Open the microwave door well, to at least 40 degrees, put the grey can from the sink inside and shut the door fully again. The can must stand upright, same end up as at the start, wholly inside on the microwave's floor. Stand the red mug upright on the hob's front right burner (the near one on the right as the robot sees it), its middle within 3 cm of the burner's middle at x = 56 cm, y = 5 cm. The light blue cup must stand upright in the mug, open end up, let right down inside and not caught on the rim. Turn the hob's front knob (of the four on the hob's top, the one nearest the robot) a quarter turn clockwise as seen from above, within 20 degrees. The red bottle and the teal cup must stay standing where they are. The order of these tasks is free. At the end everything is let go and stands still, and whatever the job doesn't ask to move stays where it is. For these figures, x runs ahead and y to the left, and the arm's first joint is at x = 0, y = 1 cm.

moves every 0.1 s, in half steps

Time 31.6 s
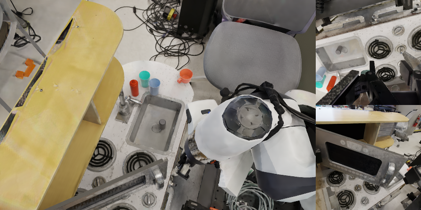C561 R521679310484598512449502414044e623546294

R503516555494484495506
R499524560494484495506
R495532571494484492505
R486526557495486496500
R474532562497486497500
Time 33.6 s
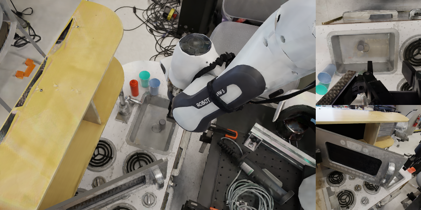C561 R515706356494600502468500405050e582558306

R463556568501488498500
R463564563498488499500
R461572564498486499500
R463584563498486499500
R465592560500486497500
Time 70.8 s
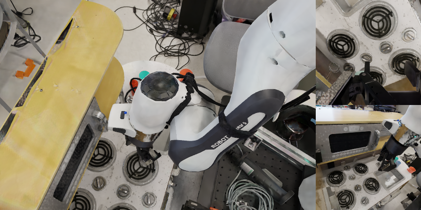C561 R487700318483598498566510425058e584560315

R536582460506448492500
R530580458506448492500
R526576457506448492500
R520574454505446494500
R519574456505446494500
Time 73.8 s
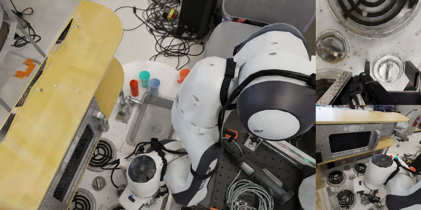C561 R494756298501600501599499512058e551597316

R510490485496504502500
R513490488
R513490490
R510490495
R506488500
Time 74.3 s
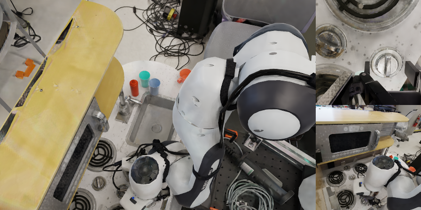C561 R495756295500600500599500510058e551597316

R502488504
R500490506
R502494504
hold
hold
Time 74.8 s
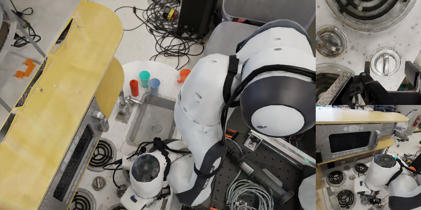C561 R496755296500600500600500510058e552595317

hold
hold
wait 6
R499504502500500500460
R499504502500500500460
R499504502500500500460
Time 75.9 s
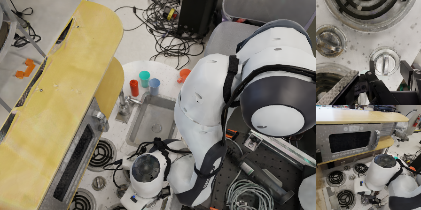C561 R496755296500600500600500510040e552595317

R499504502500500500460
R499504502500500500466
R499504502500500500476
R499504502500500500486
R502504501501500498492
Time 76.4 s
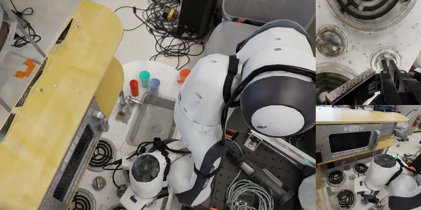C561 R495755296500600500600500510009e552595316

R502504501501500498492
R502504501501500498492
R502504501
R502504501
R502504501
R502504501
R502504501501534498492
R502504501501568498492
R502504501501598498492
R502504501500610500492
R502504501502598501492
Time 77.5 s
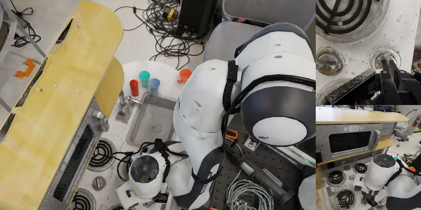C561 R495755296501600500595499467009e551594313

R502504501500582503492
R502504501503568500492
R502504501504562498492
R500504503510560495492
R500502503512560492492
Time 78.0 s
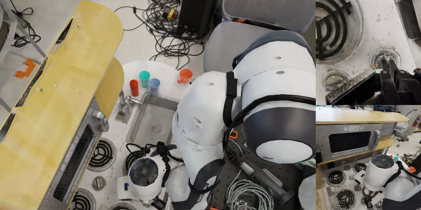C561 R495755296502600502574499433009e550593306

R500502503514560486492
R500502503515558482492
R500502503515558479492
R500502503515558479492
R500502503510558482492
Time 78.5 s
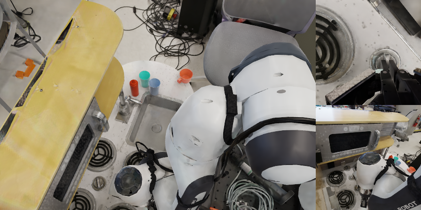C561 R496754296514599507548499412009e549593300

R500502503507558485492
R500502503505558491492
R500504503502558494492
R500504503501552496492
R500504503501544496492
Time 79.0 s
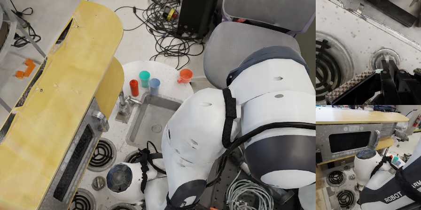C561 R496754296519598503519500402009e548594299

R500504503501530496492
R499504504501520496492
R499504504501514496492
R499504504500512497492
R499504504500510497492
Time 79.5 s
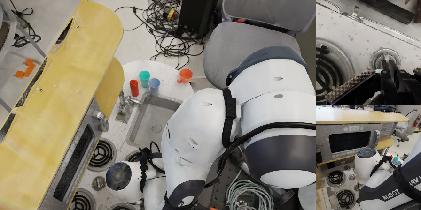C561 R496754296520598502512500401009e548594299

R499504504500510497492
R499504504500506497492
R499504504
R499504504
R499504504
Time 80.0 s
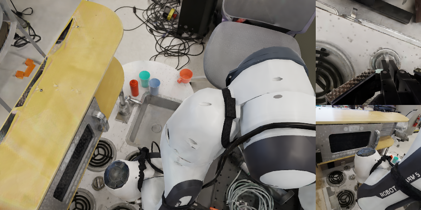C561 R495754296521598501508500400009e548595299

R499504504
R499504504
R499504504
R499504504502500501523
R499504504502500501523
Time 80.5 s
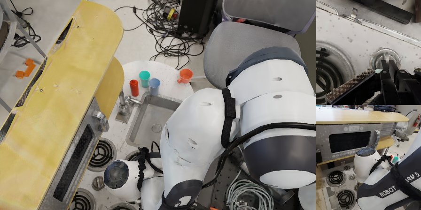C561 R496754296521598501508500400014e548595299

R500504503502500501523
R500500494500500500513
R500500487
R502498486
R502498486
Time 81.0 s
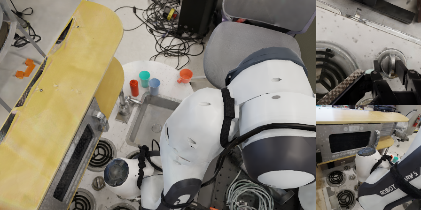C561 R495755298521598502508501400032e548595299

R500498487
R502498491
R501498496
hold
hold
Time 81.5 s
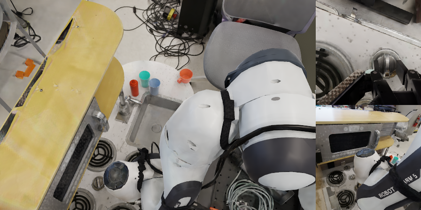C561 R495755296521598502508500400032e548594299

R499454510
R497412516
R506394542500498503540
R520384566500498503540
R540408586497496503540
R554434598497494503537
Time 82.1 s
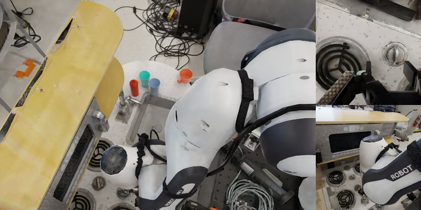C561 R494743304519598502507501400059e553586302

R560456603497492503528
R547470574497492503518
R540476573499492504508
R536476575499490507500
R537474586501490508500
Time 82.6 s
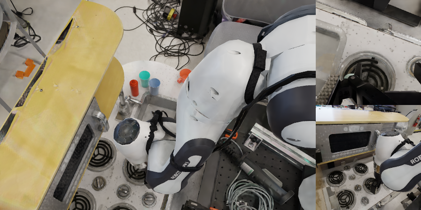C561 R501740318520598501507499400082e557582309

R530474573501490508500
R532474577501490508500
R532472580501490508500
R537472589501488508500
R532474571501490508500
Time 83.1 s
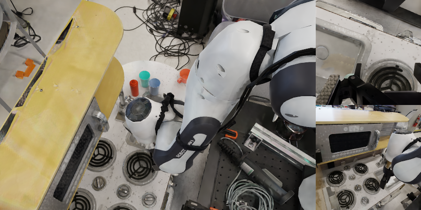C561 R505739333517598501508499400082e560581315

R533474575501490508500
R534474578501490508500
R536474588501490508500
R532474571501490508500
R533474575501490508500
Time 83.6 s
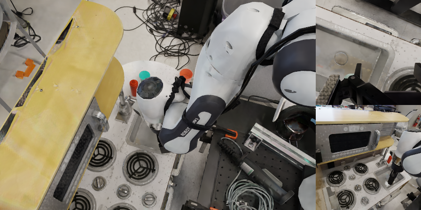C561 R510738346515599500509499400082e564580322

R534474578501490508500
R534474586502488510500
R529474569501490508500
R530474573501490508500
R529474577501490508500
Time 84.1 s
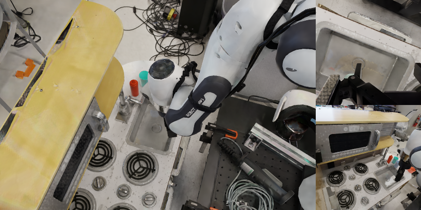C561 R515737360513599500511498401082e568579328

R529474587502490510500
R520476569501490508500
R520478572501490508500
R519478576501490508500
R523478587501490508500
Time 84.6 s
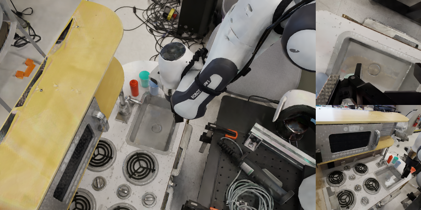C561 R520735373510599500512499401082e573579334

R517480569502490507500
R519482574501490508500
R519484576501490508500
R523484587499490507500
R518488572500492506500
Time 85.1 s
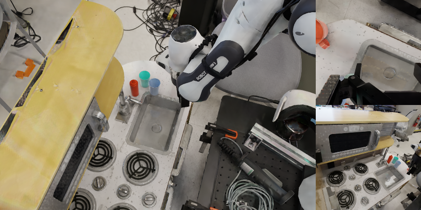C561 R525733387507600501514500401082e578580340

R518494575499492504500
R516498577499492504500
R517498588498490506500
R514500570496492505500
R513504574496492505500
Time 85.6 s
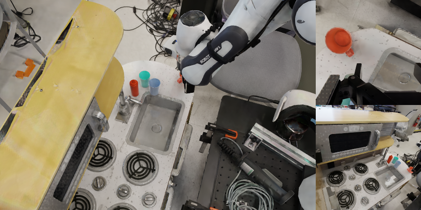C561 R529732401504600502516501401082e583582346

R510508579496492505500
R507508585498492506500
R504508569498494506500
R502510562496494505500
R499510554496494505500
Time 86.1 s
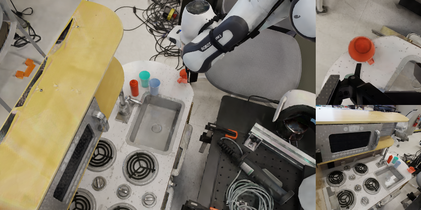C561 R531734414503600502517501401082e586587351

R497510550496494505500
R497508547496494505500
R498506540496494505500
R497506534497494503500
R497504529497494503500
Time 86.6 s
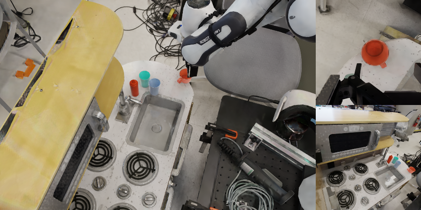C561 R532736420502600501518501402082e587591354

R497502526497494503500
R498502524497494503500
R499500526497494503500
R500500521497496503500
R500498516497496503500
